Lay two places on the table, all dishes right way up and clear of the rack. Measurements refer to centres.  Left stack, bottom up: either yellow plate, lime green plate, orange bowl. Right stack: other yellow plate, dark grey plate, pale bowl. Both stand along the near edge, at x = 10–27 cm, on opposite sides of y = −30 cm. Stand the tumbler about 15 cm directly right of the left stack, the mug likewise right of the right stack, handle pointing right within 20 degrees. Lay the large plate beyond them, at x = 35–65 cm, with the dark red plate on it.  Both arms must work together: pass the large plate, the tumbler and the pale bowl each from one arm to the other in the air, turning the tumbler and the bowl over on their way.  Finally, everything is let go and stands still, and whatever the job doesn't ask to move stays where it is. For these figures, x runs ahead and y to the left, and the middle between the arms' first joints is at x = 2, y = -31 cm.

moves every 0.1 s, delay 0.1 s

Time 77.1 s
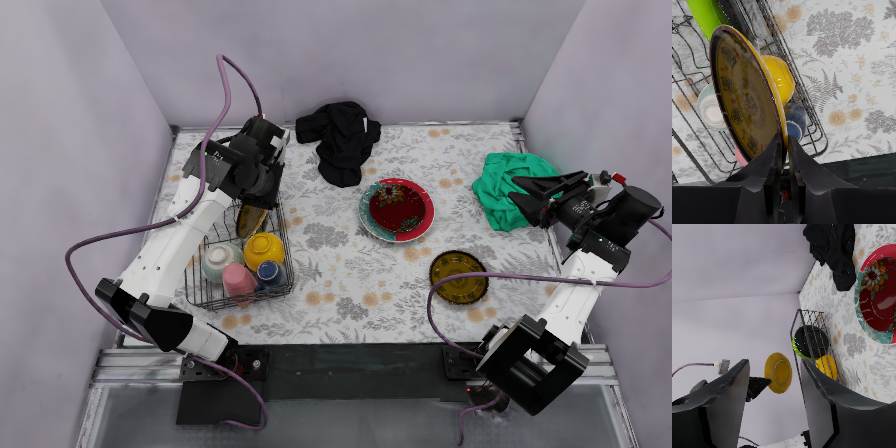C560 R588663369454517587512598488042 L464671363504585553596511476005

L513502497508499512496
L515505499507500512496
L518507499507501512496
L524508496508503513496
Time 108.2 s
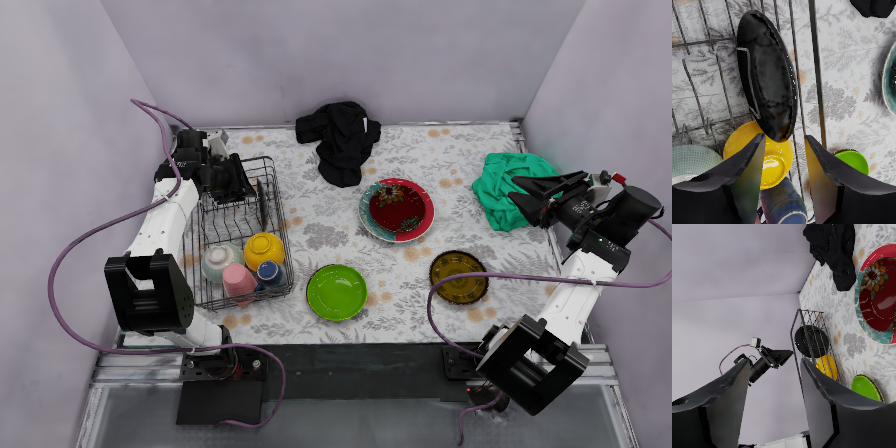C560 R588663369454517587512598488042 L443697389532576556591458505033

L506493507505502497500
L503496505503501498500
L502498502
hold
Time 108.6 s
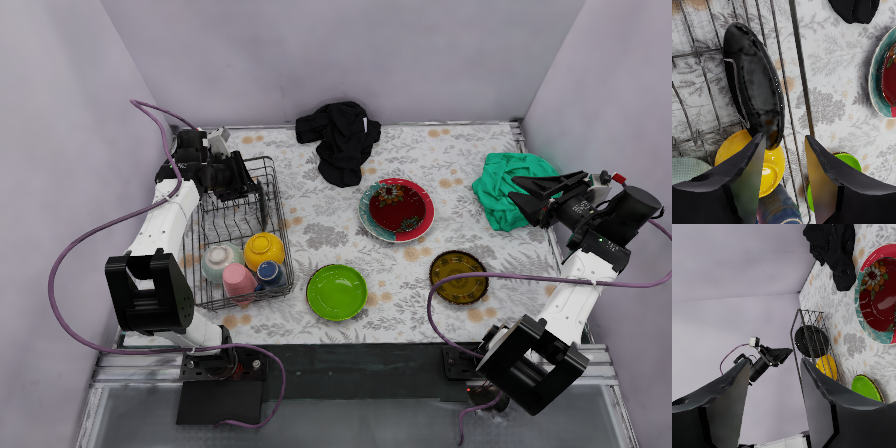C560 R588663369454517587512598488042 L444695391536572559589455502033

hold
L499501498
L499501498
L499501498
L499501498
L499501498
L499501498
L499501498
L502507500
L505513502
L507516504
L509515508
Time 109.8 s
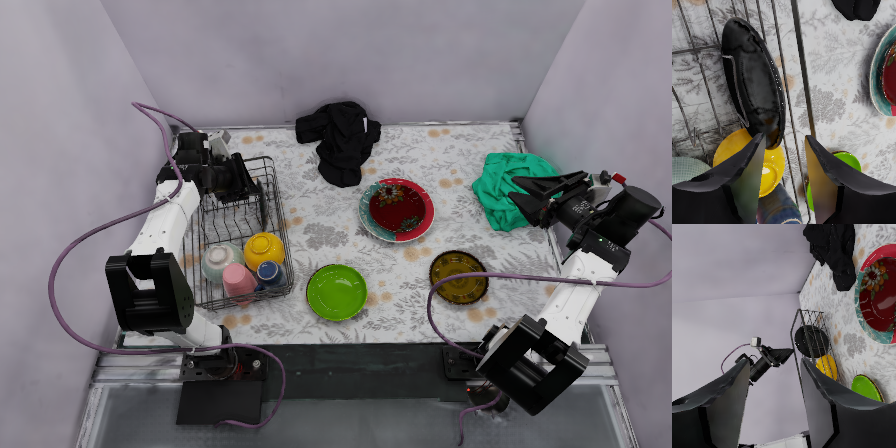C560 R588663369454517587512598488042 L444699390535574557589455503033

L508511511
L508508511503500501500
L507507510503500501488
L507507509503500501488
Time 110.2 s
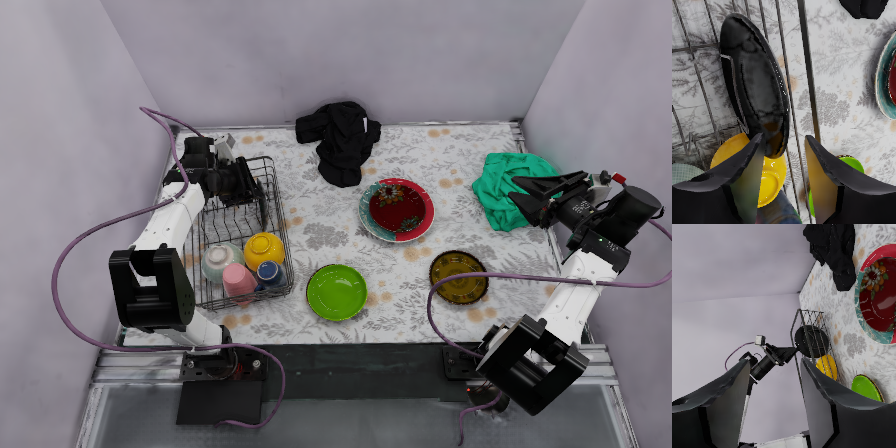C560 R588663369454517587512598488042 L446702391535574557589455504030

L507508509502500501491
L507508509
L506506508
L505504507
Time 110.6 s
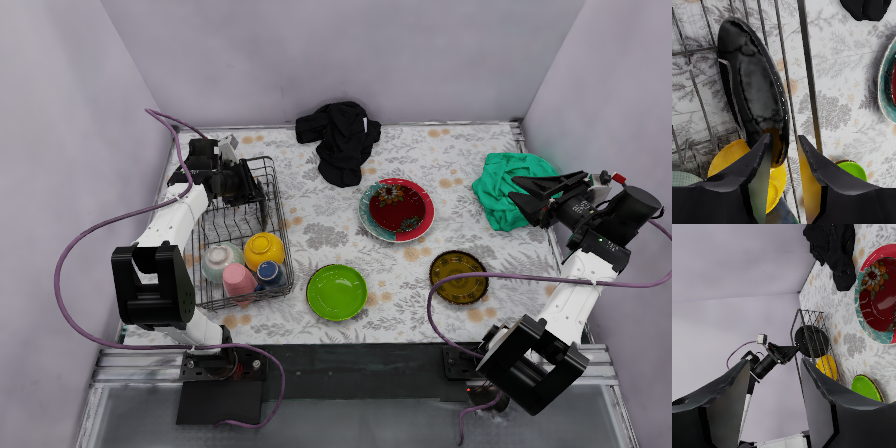C560 R588663369454517587512598488042 L447704392535574557589455504021

L504502506
L503500506
L504501505
L504501505
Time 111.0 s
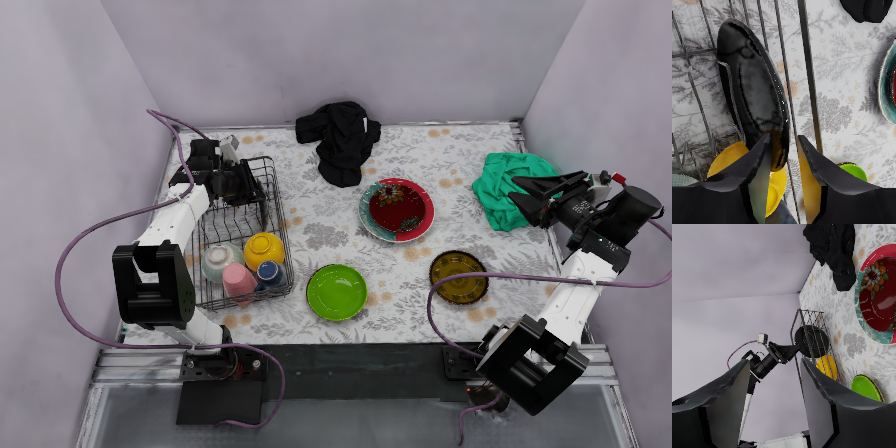C560 R588663369454517587512598488042 L447704392535574558589455504021

L503501504
L501500503
hold
hold
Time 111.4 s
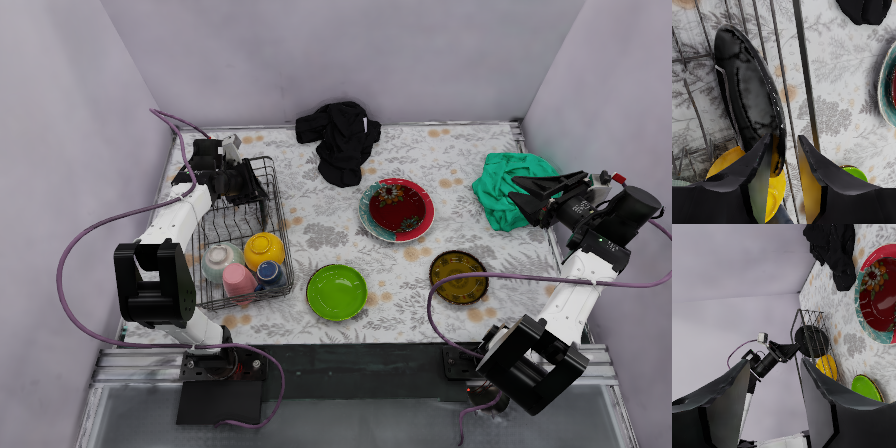C560 R588663369454517587512598488042 L448705393535573559590456503021

hold
hold
L500500500500500500480
L500500500500500500480
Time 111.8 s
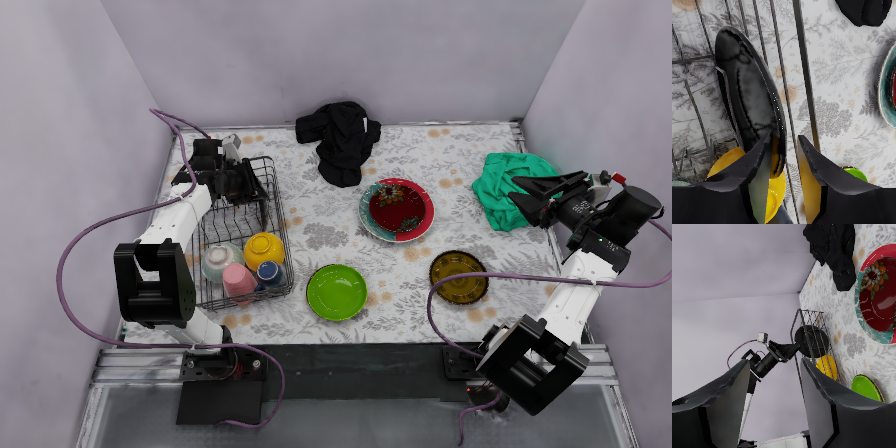C560 R588663369454517587512598488042 L448705393534573559590456503013

L500500500500500500488
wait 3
L501487498
L502475497499500500496
L503457495498500500496
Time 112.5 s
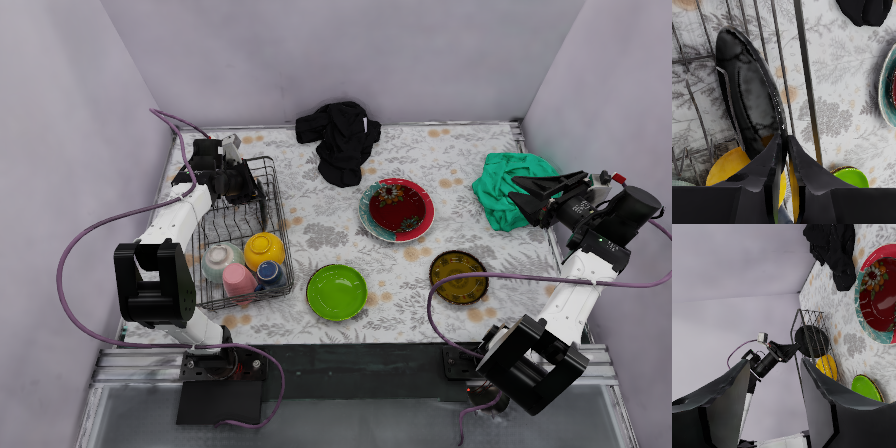C560 R588663369454517587512598488042 L448704393534574558590456503005

L504440494497500500496
L504432492498503503496
L503435487498505507496
L511449480498511512496
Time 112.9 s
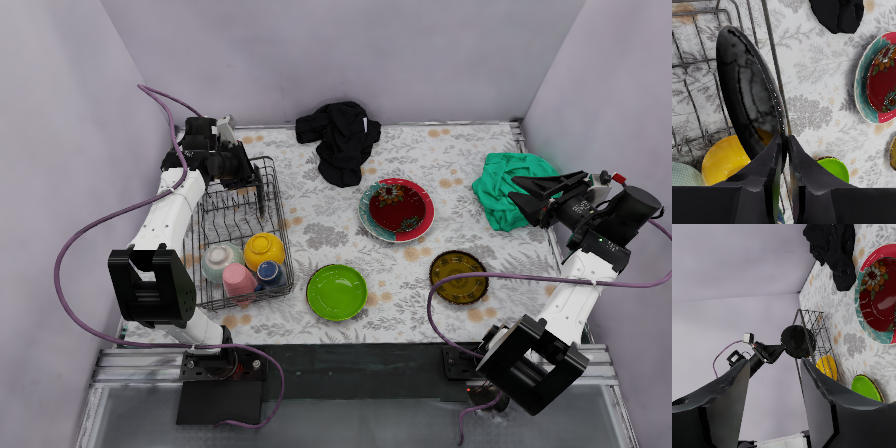C560 R588663369454517587512598488042 L449685395534573560590457502005

L518461475498517515496
L524472472499521518496
L523477471500523519496
L521481472501523520496
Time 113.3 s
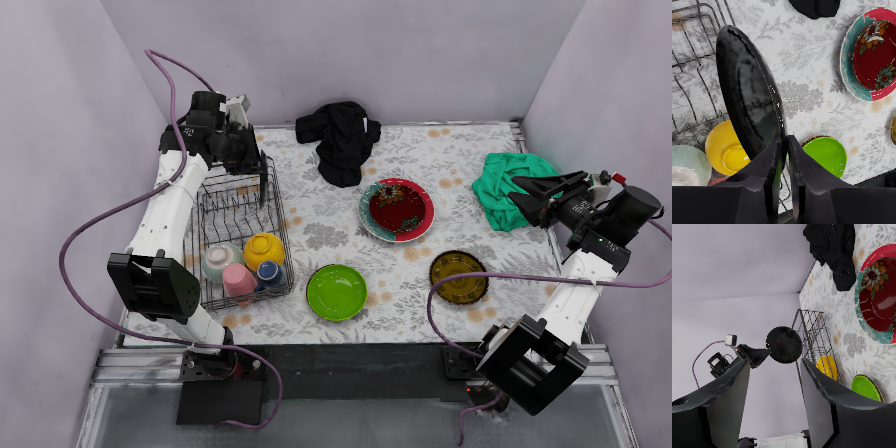C560 R588663369454517587512598488042 L458674389534577554594468485005

L518481473502522520496
L519482475504522520496
L520484477506522520496
L523488478507522519496
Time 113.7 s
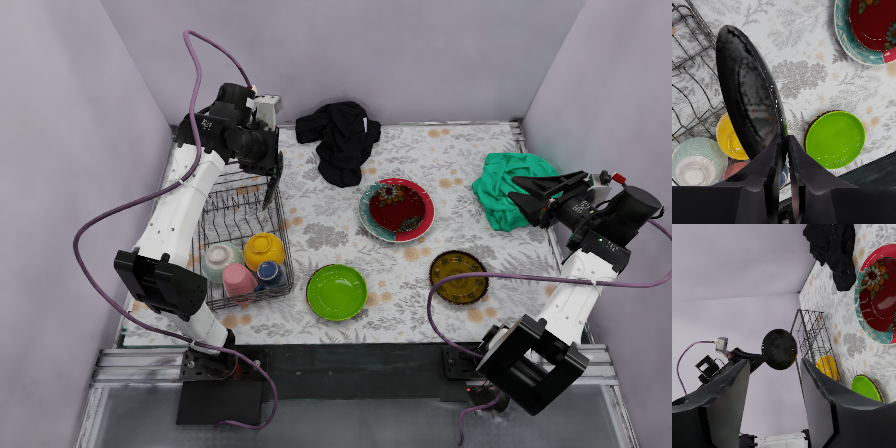C560 R588663369454517587512598488042 L467669382533581548592484464005

L525491479509522518496
L527495480510522517496
L529497481512522516496
L530500482513522515496
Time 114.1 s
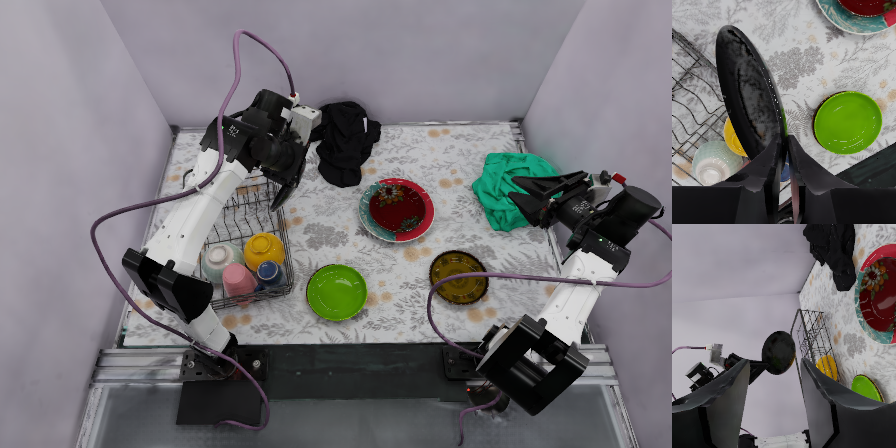C560 R588663369454517587512598488042 L479669375532583546582500443005

L530504483514521514496
L520499490513515510496
L520497492515515508496
L522495492517515506496
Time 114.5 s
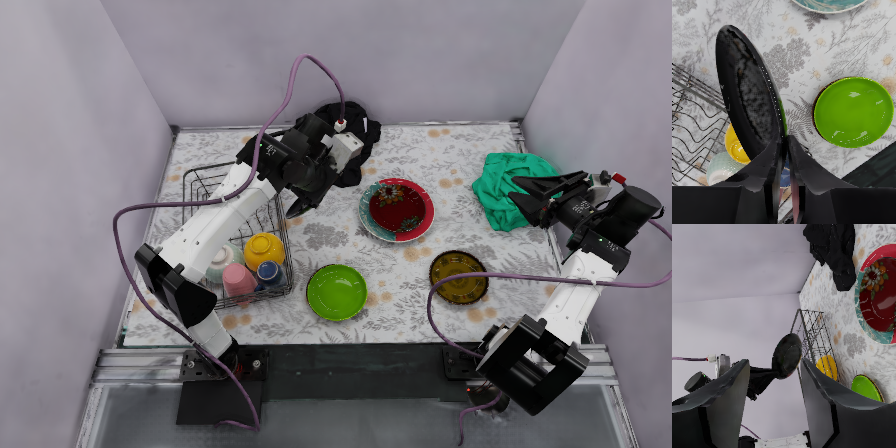C560 R588663369454517587512598488042 L490675369531585543568513427005

L519495493516514505496
L525496491516516504496
L527496493516516503496
L524495495516514503496
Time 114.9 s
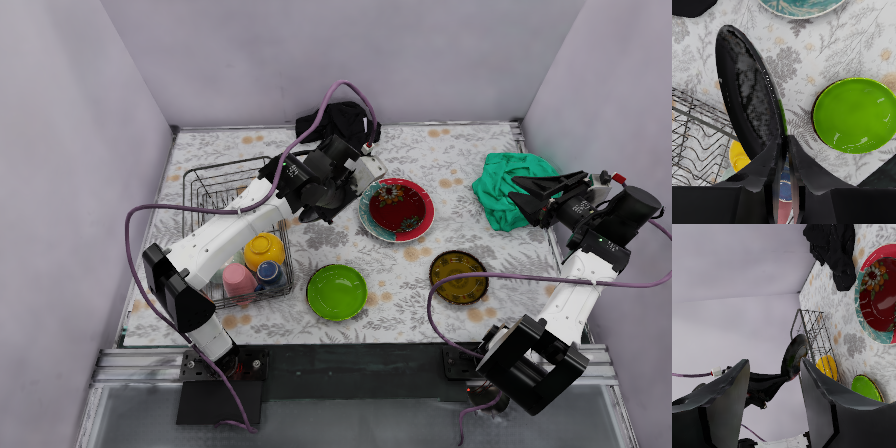C560 R588663369454517587512598488042 L498681364532583545554523419005

L526498493516515503496
L529499493517516503496
L526500495516515503496
L528501494517516503496
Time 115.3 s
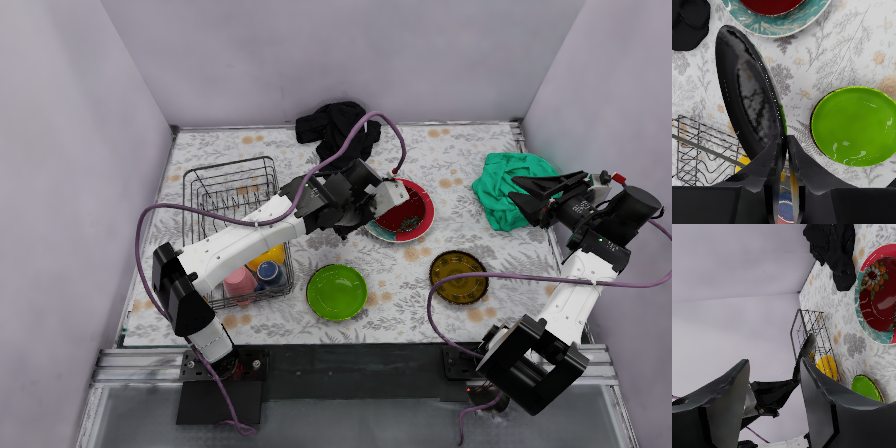C560 R588663369454517587512598488042 L507687359535581547538533414005

L531502495517517502496
L528502497516515502496
L531504496516516502496
L534506497517517502496
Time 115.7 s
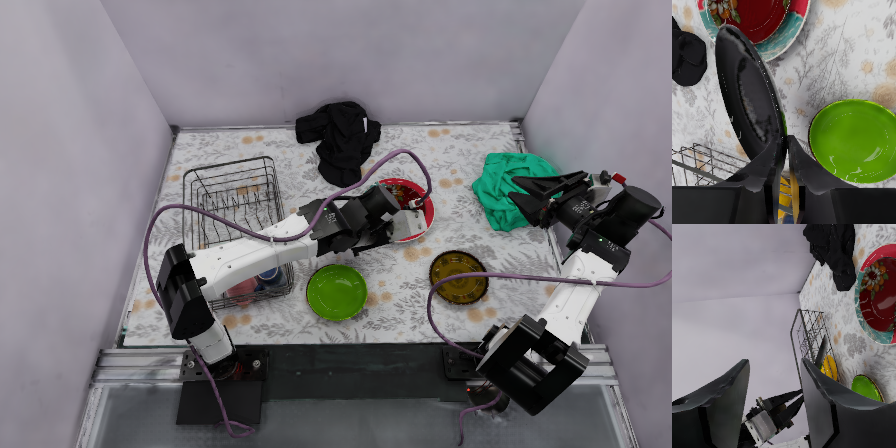C560 R588663369454517587512598488042 L516691355541578548522543412005

L530508498515515502496
L532511496515517503496
L534509496516518502496
L530504498515515501496
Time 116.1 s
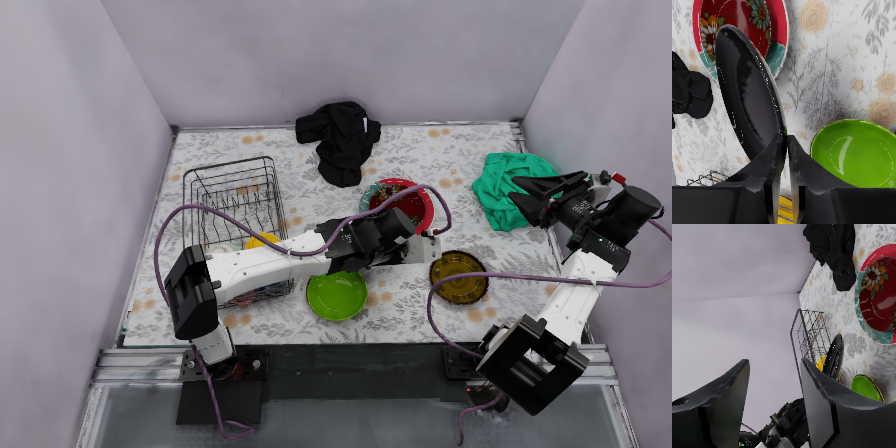C560 R588663369454517587512598488042 L525697351546575548506551414005

L533505495516517500496
L536506494517518499496
L529502497515515499496
L533504495516517498496
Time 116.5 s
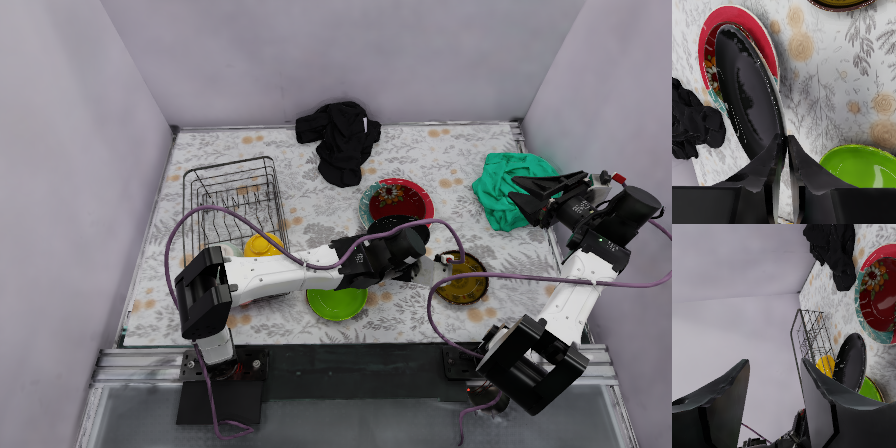C560 R588663369454517587512598488042 L533704347553571546490559420005

L536503495517519497496
L530499497515515497496
L534500494516518496496
L537499491516520494496
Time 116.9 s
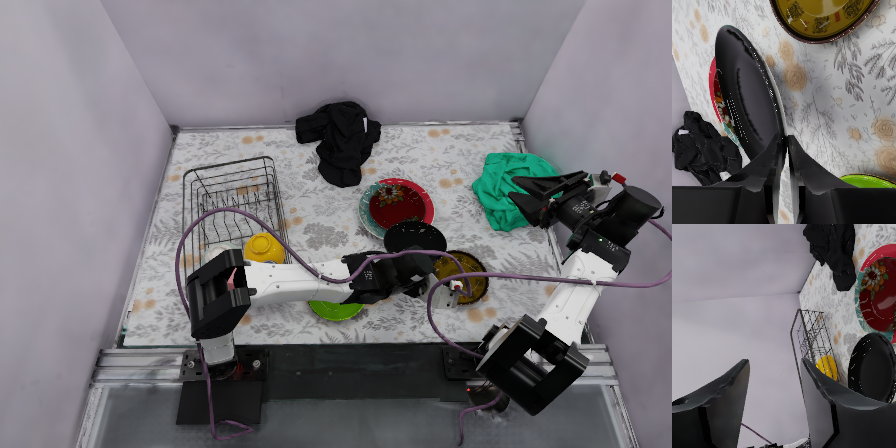C560 R588663369454517587512598488042 L541708344559567545478567429005

L542502488518524493496
L545505486518526493496
L547506486518527493496
L547505487517527492496
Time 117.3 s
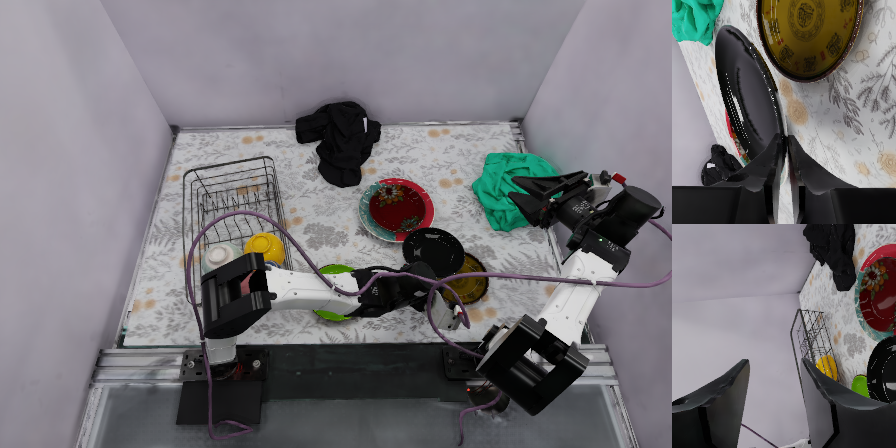C560 R588663369454517587512598488042 L550716340569561539464575444005

L543509490514523492496
L537511492511519493496
L528506494509514494496
L520504496506510496496
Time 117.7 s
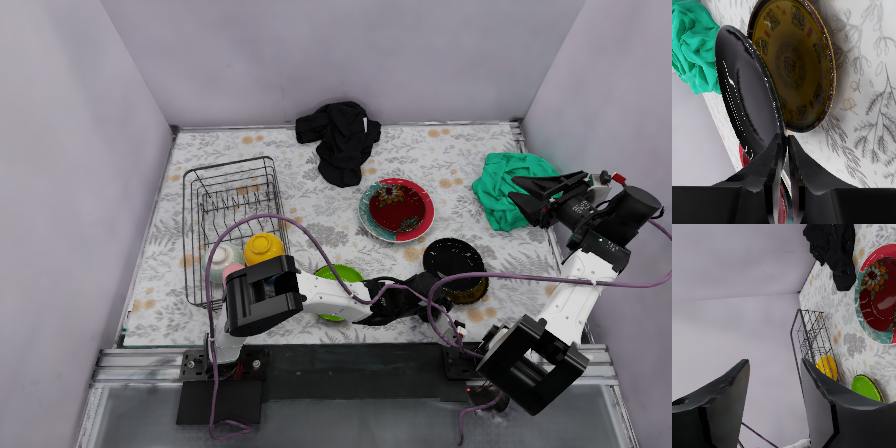C560 R588663369454517587512598488042 L559725338575558530456579458005

L516501498504507496496
L513501499502505497496
L511499500502504497496
L510497500501503497496
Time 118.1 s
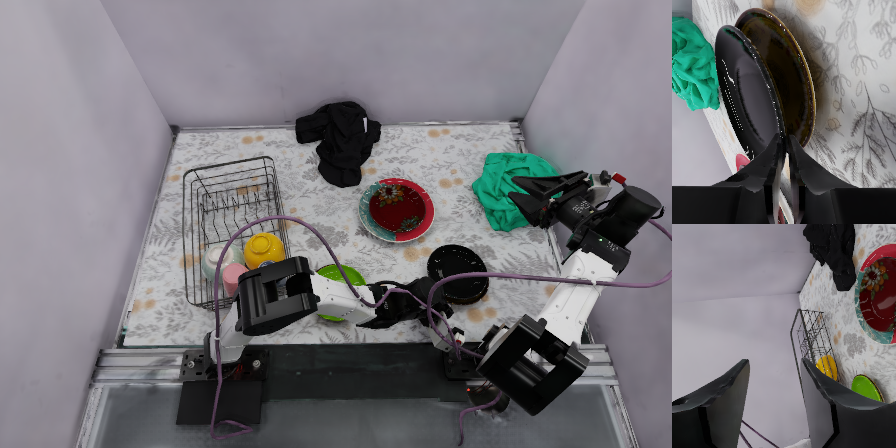C560 R588663369454517587512598488042 L560731337575560527453578460005

L511493500502503496496
L511493501502502496496
L511494501501502496496
L511495502501502497496
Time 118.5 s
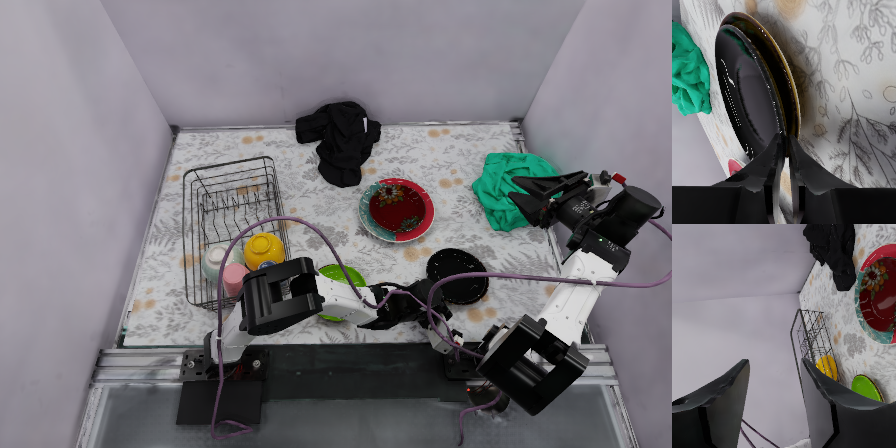C560 R588663369454517587512598488042 L560733336575560527452578460005

L511496501501502497496
L510496500501502498496
L509495500
L508494500
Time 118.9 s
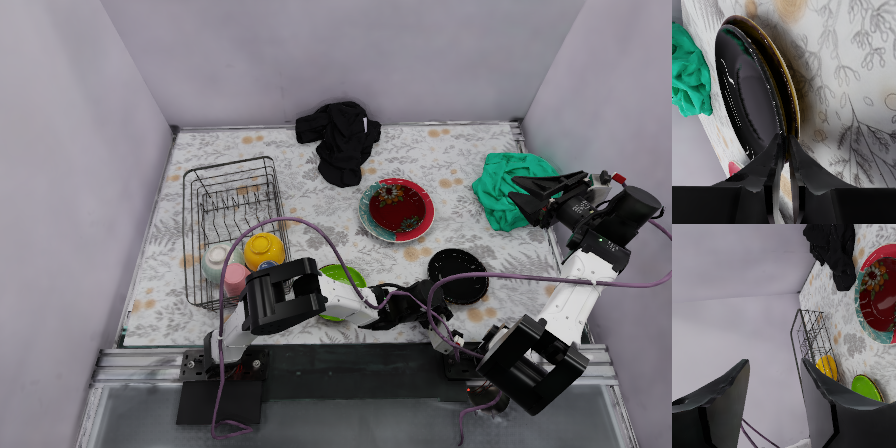C560 R588663369454517587512598488042 L561733337576559527453579460005

L507494500
L507494500
L507494500
L505494500
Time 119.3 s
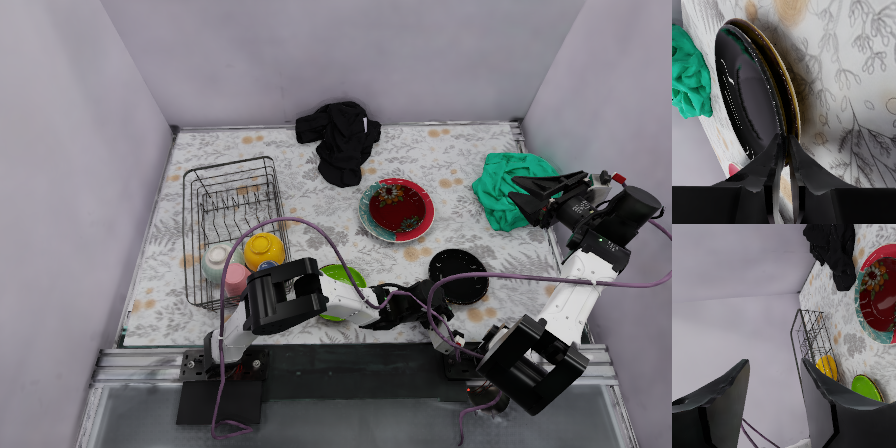C560 R588663369454517587512598488042 L562734336576560526452578460005

L504494500
L503494501
L502495501
L502495501
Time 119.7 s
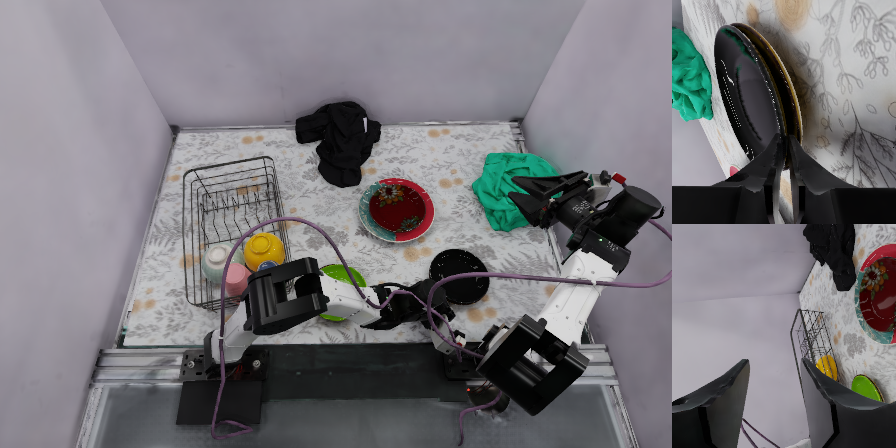C560 R588663369454517587512598488042 L562733336576560525452578461005

L501496501
L501496501
L501496501
L501496501
L501496501
L501496501
L501497501
L501497501
L501497501
L501497501
L501497501
L501497501
L501497500
L500498500
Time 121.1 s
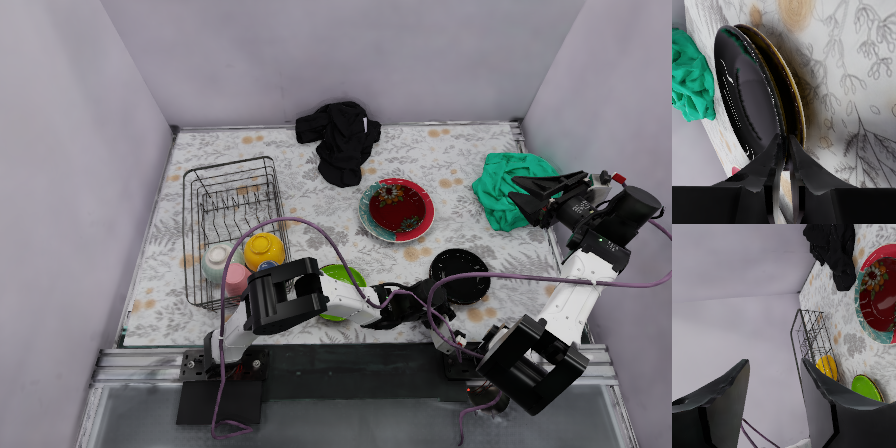C560 R588663369454517587512598488042 L563733336577559525452579461005

L500498500
L500498500497500502514
L499499500494500506500
L498499499491500510508
L494504499488500514500
L488509499485500518504
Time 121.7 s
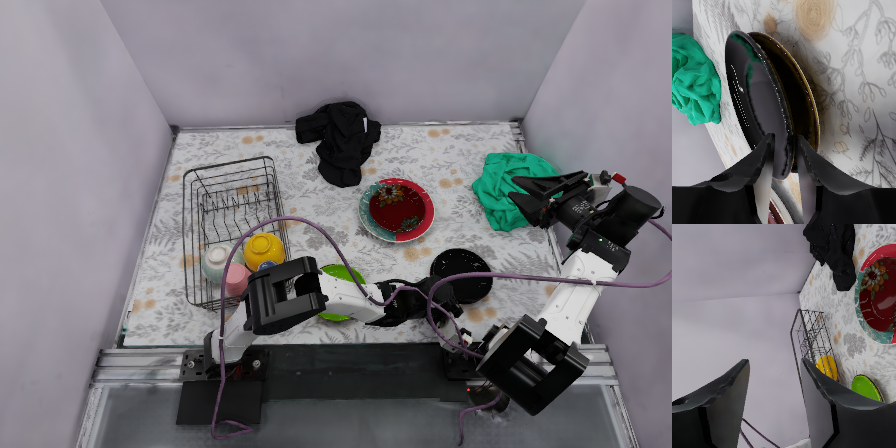C560 R588663369454517587512598488042 L566729336576561523450577460015

L483514499484499520506
L481516499483498521513
L480520498483498522508
L481520497486497519510
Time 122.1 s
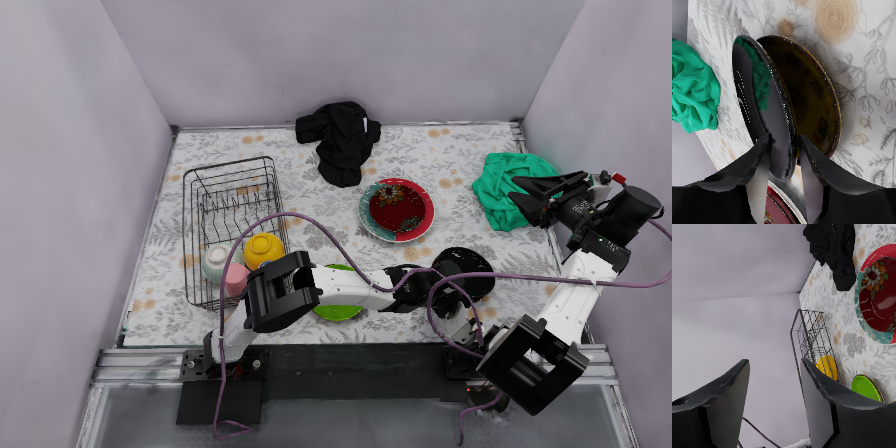C560 R588663369454517587512598488042 L568722337571569517444569454028

L481521497489497515500
L470527490490495514500
L462527483490494512500
L453522483488487510500
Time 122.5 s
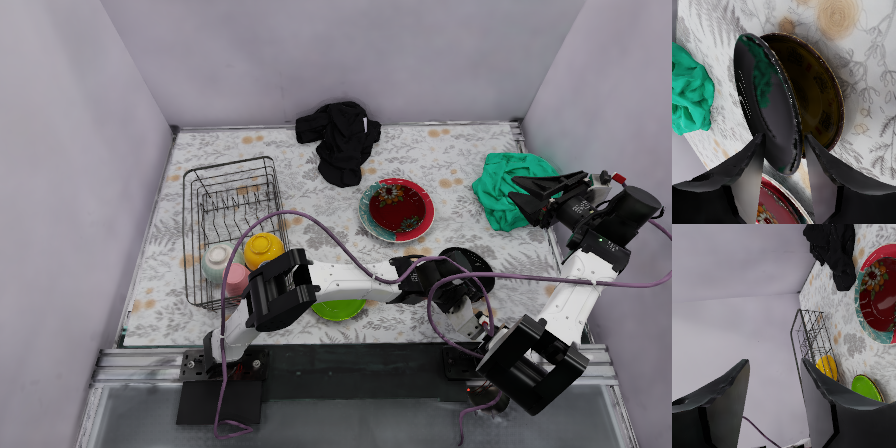C560 R588663369454517587512598488042 L566722337566574514441563449032

L445514484487481508500
L447500492487475505500
L449496496487472503500
L449499500487470504500
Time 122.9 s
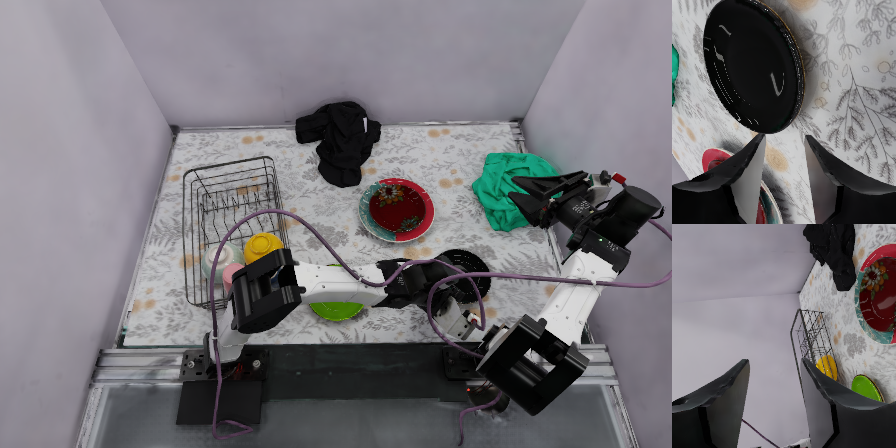C560 R588663369454517587512598488042 L555720335564575519451558434032

L447506502486470506500
L446509503485469506500
L444509504485469506500
L442508507486467506500
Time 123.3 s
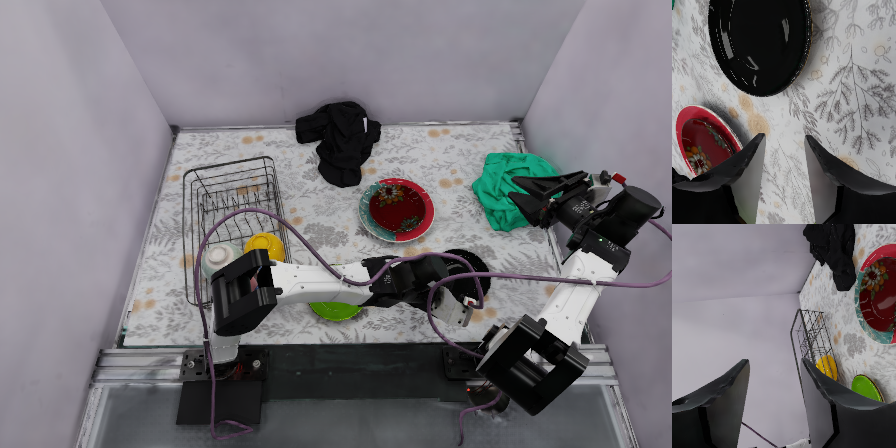C560 R588663369454517587512598488042 L547716335561575525471551419032

L441507508486467506500
L441508508486467506500
L440510506486467506500
L439510505487467506506
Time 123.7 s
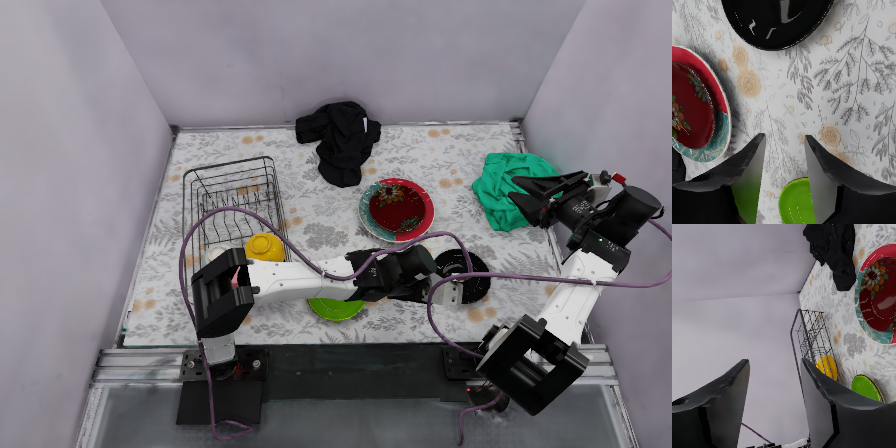C560 R588663369454517587512598488042 L537711338556576533496543410032

L439510503487467506506
L439510503487467506508
L438510503487467506505
L437511502487466506507
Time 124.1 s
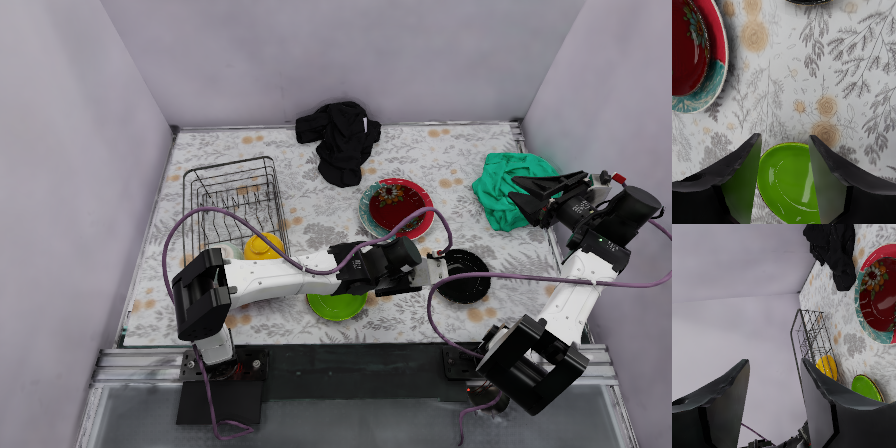C560 R588663369454517587512598488042 L526708341549578540522534408041

L436512501488467506505
L436512499488467506508
L437512499488467506505
L437511498488467506508
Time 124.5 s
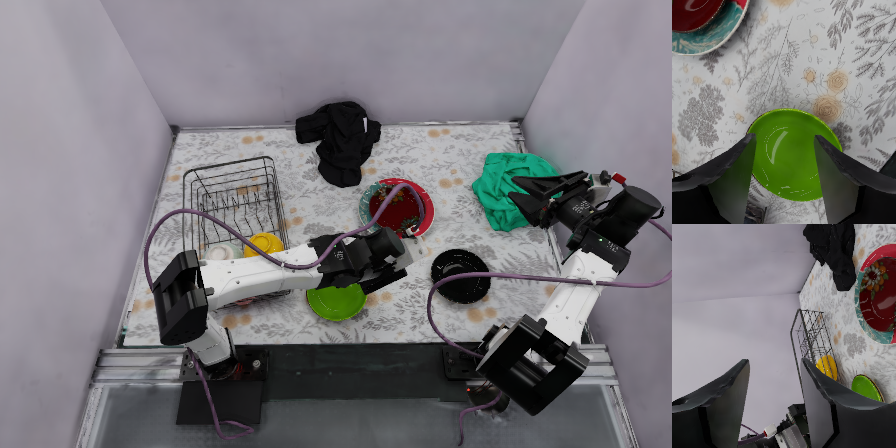C560 R588663369454517587512598488042 L515705342540580546547525415050

L436511498488467506505
L435512496488467506509
L435512496488467506506
L436512494488467506509
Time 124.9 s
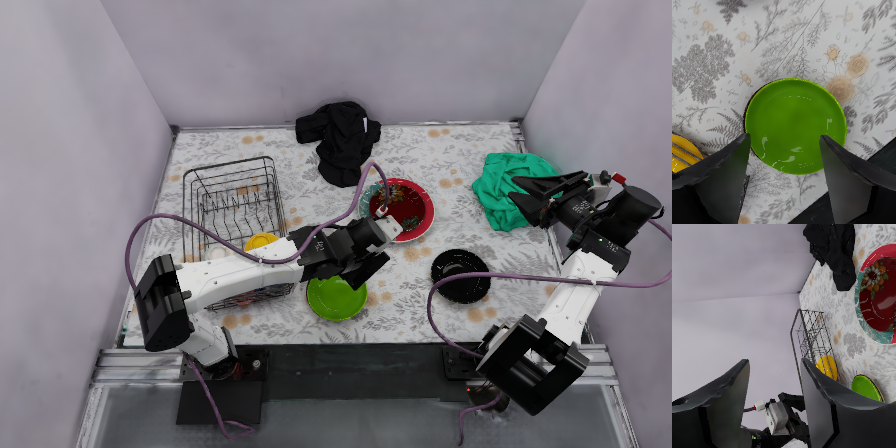C560 R588663369454517587512598488042 L503702344531582549569516430060

L436512494488467506506
L437513492488468507508
L437512492488468507505
L437512491488468507508
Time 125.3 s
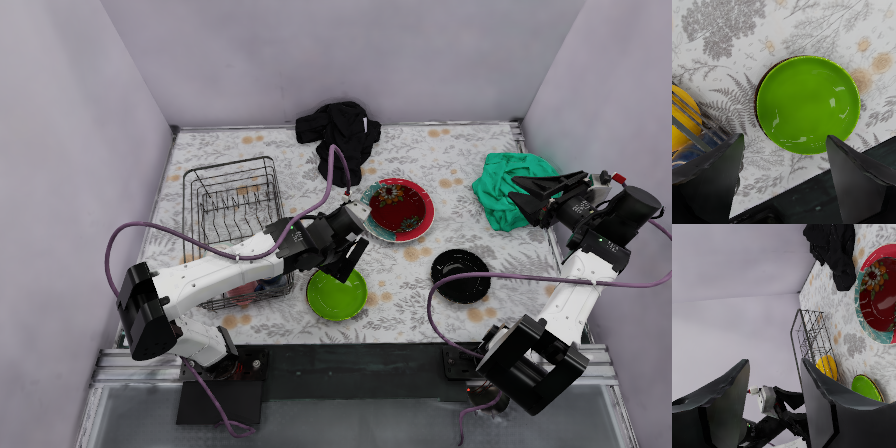C560 R588663369454517587512598488042 L492699345521584550586508450069

L438512490487468507505
L438512489487468506507
L439512487487468506500
L441512486487468506506
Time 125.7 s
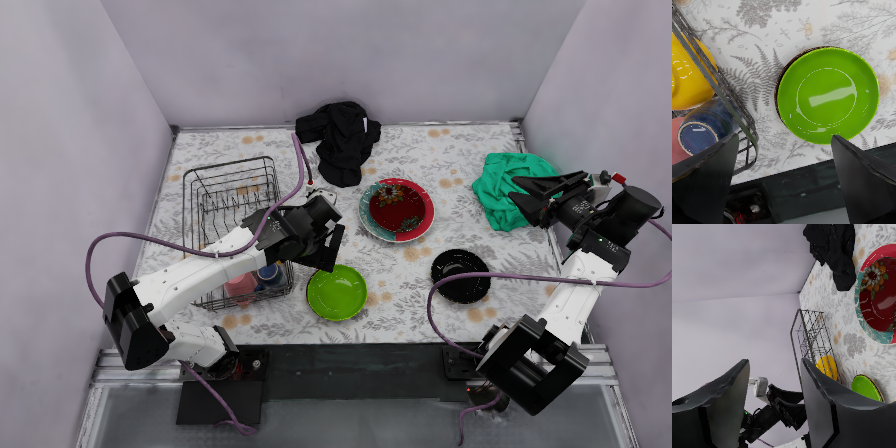C560 R588663369454517587512598488042 L479697347511586549597501476077

L443512484487469506500
L444512483486469506500
L445511482486469505500
L447510481487469504500
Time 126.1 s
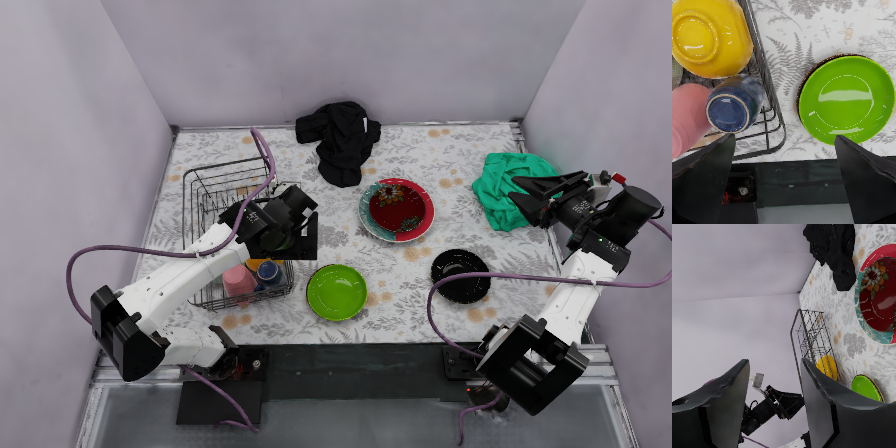C560 R588663369454517587512598488042 L467695348500589547600498504081

L449509479487469503500
L452509478487470503500
L453510478487470503500
L455510478486471502500
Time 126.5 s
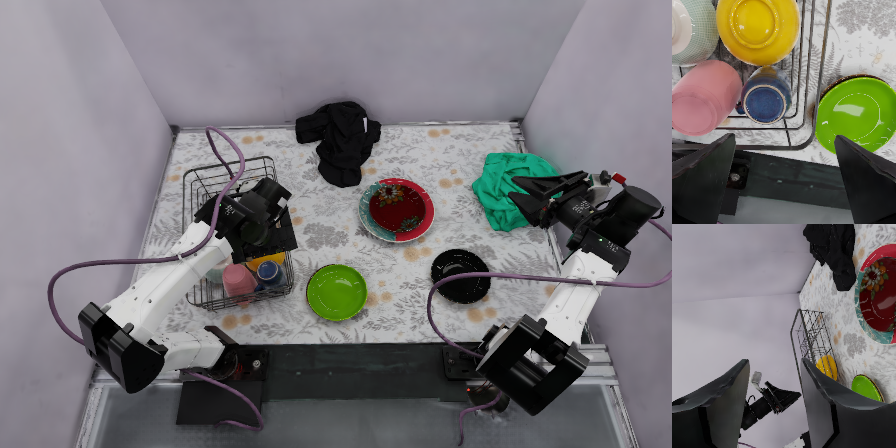C560 R588663369454517587512598488042 L456693347491590543595495532081

L457509477487471502500
L459510477487472501500
L464510477487475501500
L470511477488479501500
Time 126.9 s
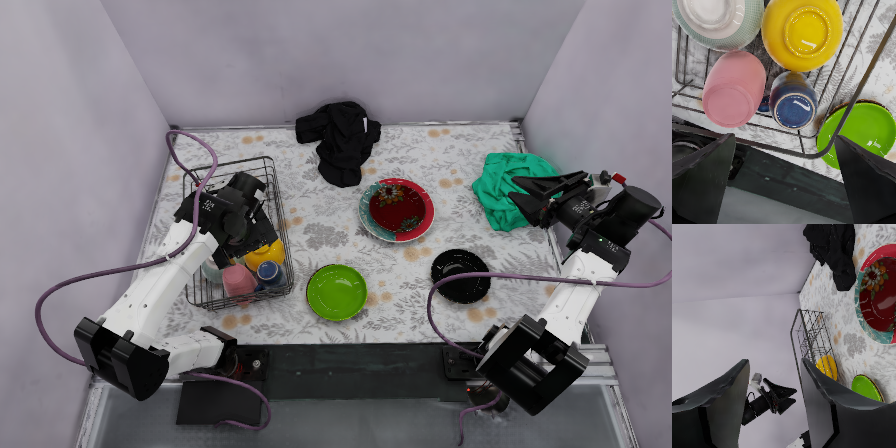C560 R588663369454517587512598488042 L445693347483592537583493556081

L476514477488483502500
L481516477488487502500
L482519478488488502500
L483521477487489502500
